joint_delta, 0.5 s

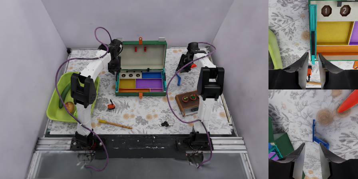R joints -2 125 98 -37 -11 20, 495 -277 64, 45 17 -88, -25 -92 -31, 27. L joints -21 119 111 -64 -7 -19, 417 155 143, 34 1 -94, -1 -100 -1, 20. Camera -209 11 972, 51 3 -86, 1 -100 -3

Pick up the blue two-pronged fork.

R507521489525510507501 L500500500500500500501
